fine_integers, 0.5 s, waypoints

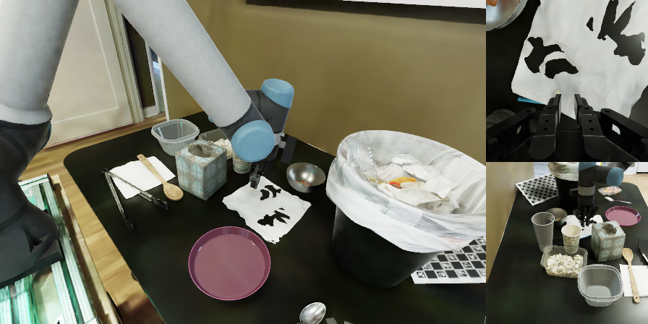R 552 -88 62, -2 13 -99, -84 -54 -6, 18. Camera 133 -492 528, 55 61 -57, 76 -64 5
55150,-8827,6205,-26584,14532,1237,1778

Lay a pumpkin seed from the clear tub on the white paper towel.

56306,-7560,4233,-27016,12884,1458,1761
